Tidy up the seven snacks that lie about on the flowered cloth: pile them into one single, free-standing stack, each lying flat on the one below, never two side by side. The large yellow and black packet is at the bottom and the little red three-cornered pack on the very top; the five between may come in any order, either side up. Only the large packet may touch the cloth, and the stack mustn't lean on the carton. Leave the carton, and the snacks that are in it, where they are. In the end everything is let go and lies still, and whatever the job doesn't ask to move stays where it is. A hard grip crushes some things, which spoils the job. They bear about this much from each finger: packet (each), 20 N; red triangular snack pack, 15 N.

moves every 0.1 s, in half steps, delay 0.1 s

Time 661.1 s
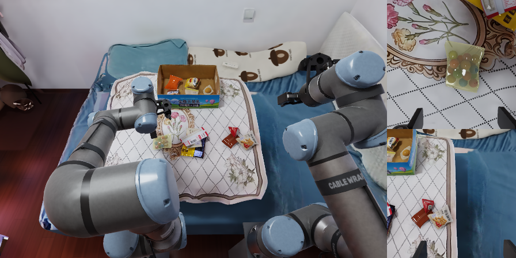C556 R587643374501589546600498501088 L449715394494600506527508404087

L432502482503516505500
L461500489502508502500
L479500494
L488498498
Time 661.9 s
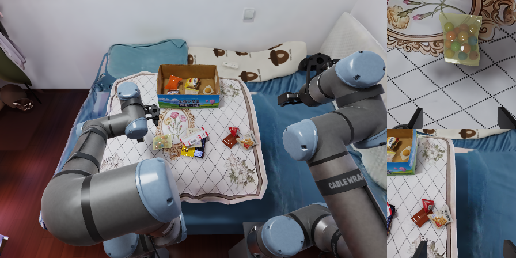C556 R587643374501589546600498501088 L438716391492599508519510402087

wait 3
R497506506500502502500
R490524521497508506500
R478554543494520513500
R468592568488532520500
R456632588483546526500
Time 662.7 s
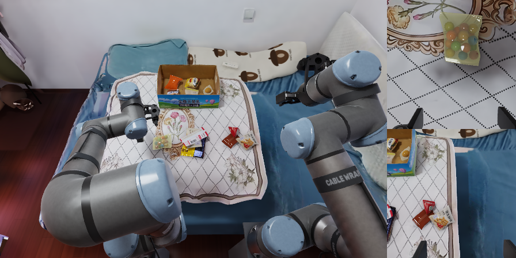C556 R586646376501589545600501497088 L438715391492599509519510402087

R450670603480558533500
R445706606475568536500
R446734602473576540500
R459688574478560531500
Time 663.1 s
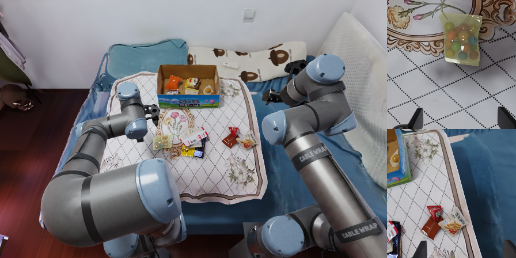C556 R580664388498592538596512475088 L438715391492599509519510402087

R463702561476564530500
R468712545476568530500
R472730534473574530500
R474738520471578529500
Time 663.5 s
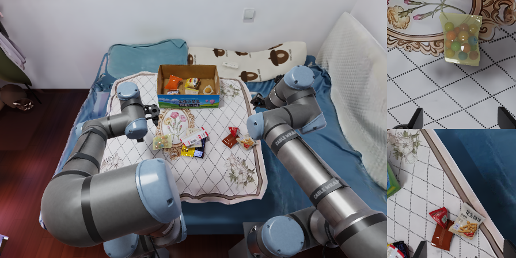C556 R575689396495595530583521448088 L438715391492599509519510402087

R479730506471576527500
R485706493474568524500
R490670486478558519500
R495626485483542513500
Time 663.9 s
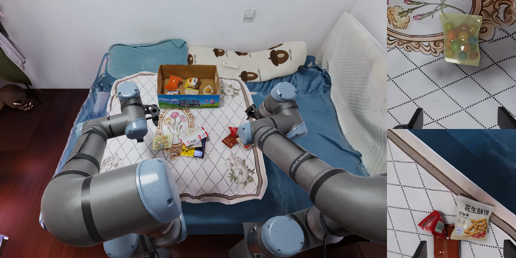C556 R572716398492597521560521423088 L438715391492599509519510402087

R496582487488528508500
R497548491493516505500
R499526494495508503500
R501514496
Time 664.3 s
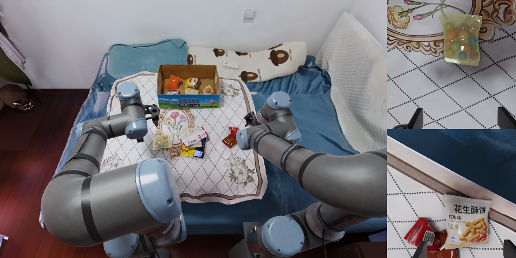C556 R571728397490598517548519414088 L438715391492599509519510402087

R500506498
R500504498
hold
hold
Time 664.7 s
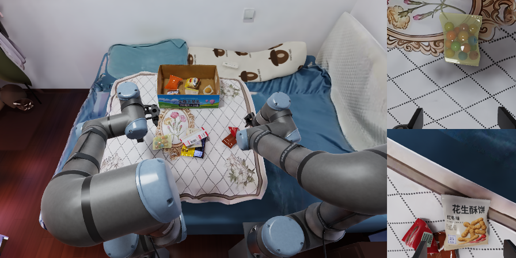C556 R571729397489598516547519414088 L438715391492599509519510402087

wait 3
R499522504
R496572510
R494622511498500500500
R494634509
R495608505
R496572501
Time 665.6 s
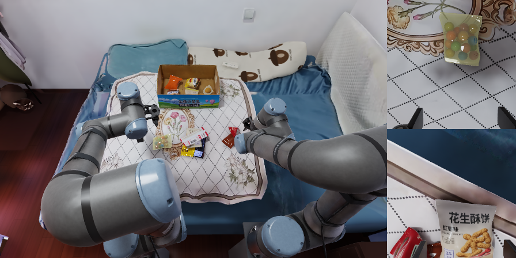C556 R571740398489598515547518414088 L438715391492599508519510402087

R498540502
R498520500
R498508500
hold
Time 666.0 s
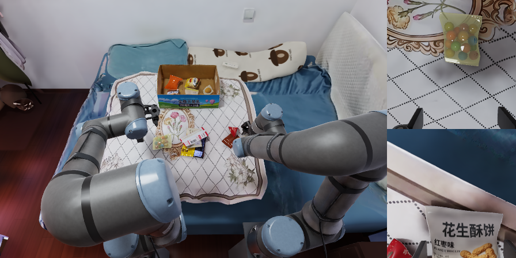C556 R571748398489598515547518413088 L438715391492599508519510402087

R500494500
R500492500
R502492500
R502492502
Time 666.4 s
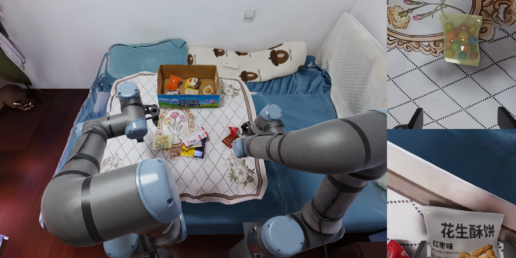C556 R571748398490598515547518413088 L438715391492599508519510402087

R500492502
R499494504
R500496502
hold
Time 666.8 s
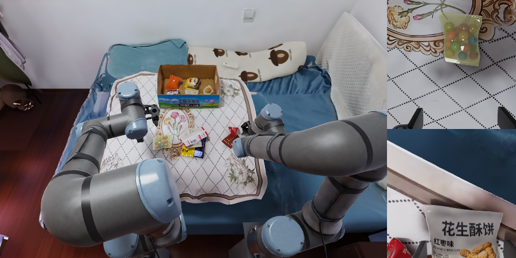C556 R571747398490598515547518413088 L438715391492599508519510402087

hold
hold
R500504500498500500486
R500506500498500500486
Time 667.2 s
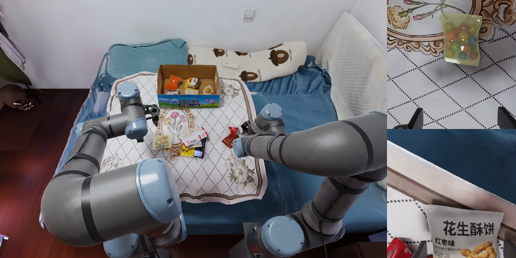C556 R571747398489598515547518413088 L438715391492599508519510402087

R500506500498500500486
R500508500
R500506500
R500506500
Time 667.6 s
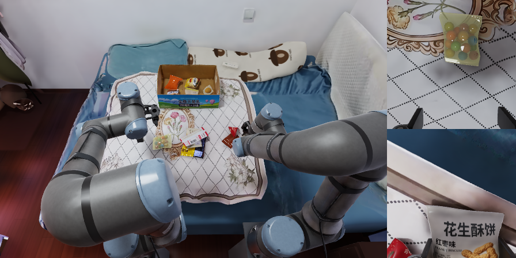C556 R571747398490598514547518413074 L438715391492599508519510402087

R500506498
R500506498
R500504498
R500504500
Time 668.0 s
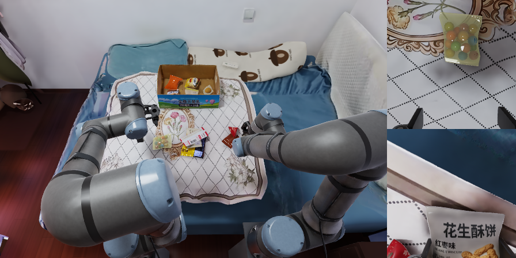C556 R571748398490598514547517413074 L438715391492599508519510402087

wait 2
R500502500
R500500500
hold
R500498500
R500496498
R500494498
R501492496
R500490498
R500492498
R500494498
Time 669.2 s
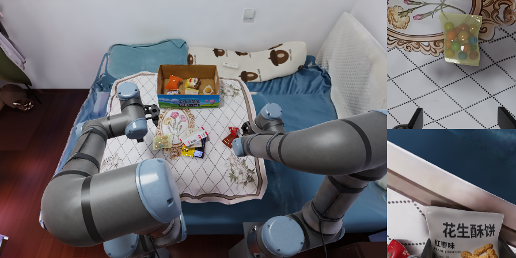C556 R571748398490598514547517413074 L438715391492599508519510402087

R500496500
hold
R500500500
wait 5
R500500500500500500493
R500500500500500500493
R500500500500500500493
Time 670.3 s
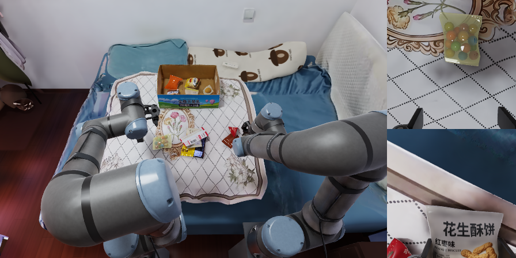C556 R571747398490598514547517413074 L438715391492599508519510402087

hold
hold
hold
hold
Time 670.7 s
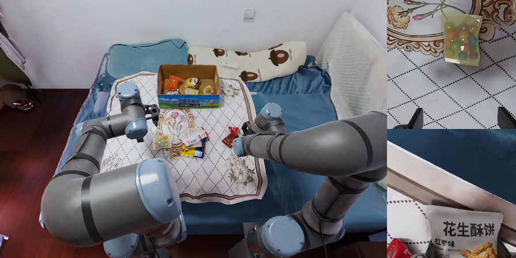C556 R571747398490598514547517413067 L438715391492599508519510402087

R500500500500500500506
R500500500500500500506
hold
hold
R500500500500500500494
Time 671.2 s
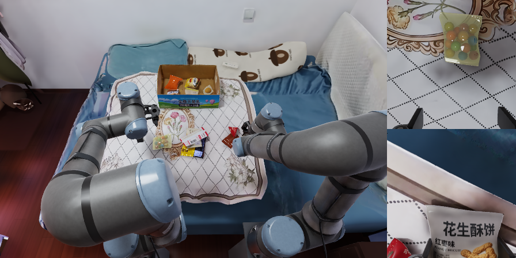C556 R571747398490598514547517413073 L438715391492599508519510402087

R500500500500500500494
R500500500500500500494
hold
hold
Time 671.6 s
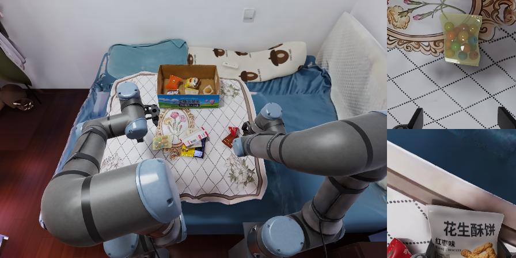C556 R571747398490598514547517413067 L438715391492599508519510402087

hold
hold
R500500500500500500506
R500500500500500500506
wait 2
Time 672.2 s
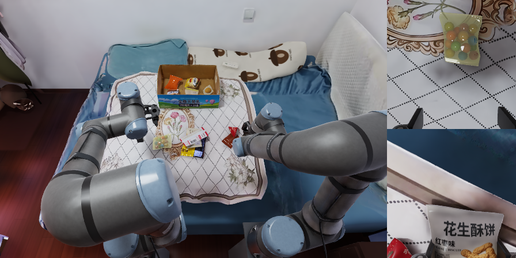C556 R571747398490598514547517413069 L438715391492599508519510402087

R500500500500500500494
R500500500500500500493
R500500500500500500493
hold
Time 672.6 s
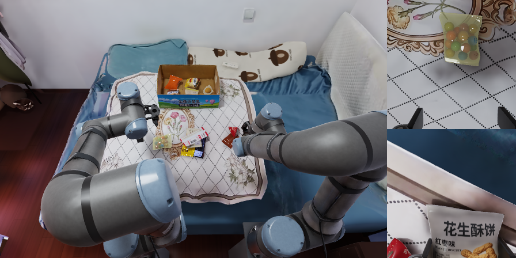C556 R571747398490598514547517413070 L438715391492599509519510402087

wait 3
R500490500
R498480500
R489458496490492490500
R478436496481484482500
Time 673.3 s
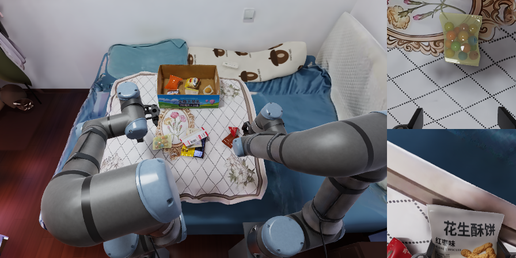C556 R571746398490599513547517413066 L438715391492599509519510402087

R456410498479482480500
R435390499479482482500
R415378499486488487500
R401374499491492492500
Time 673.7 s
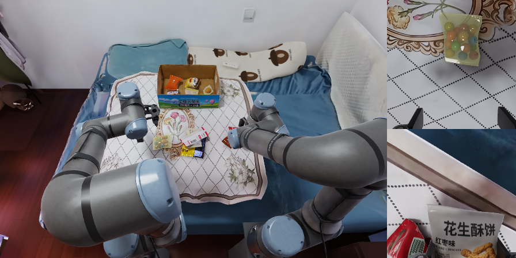C556 R566738397496600505553506416066 L438715391492599509519510402087

R391374499497496495500
R384376500
R411406501
R439434500
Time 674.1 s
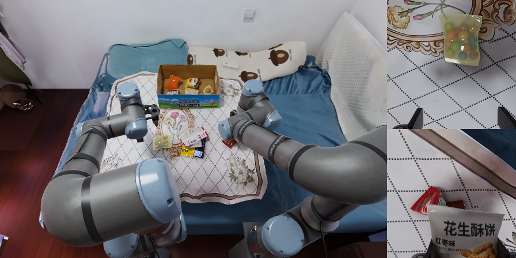C556 R554723397499600502556503417066 L438715391492599509519510402087

R465462500
R482478501
R491488503
R496492501
